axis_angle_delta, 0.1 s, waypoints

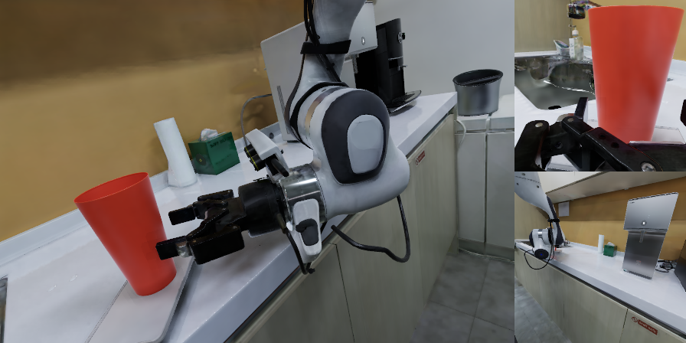R 532 351 88, 57 82 3, 82 -57 0, 84. Camera 188 443 241, 74 -60 -30, -67 -70 -25

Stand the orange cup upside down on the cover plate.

position: 2.2 3.4 -0.9; rotation: -0.95 0.15 0.27 1.9; gripper: 8.4
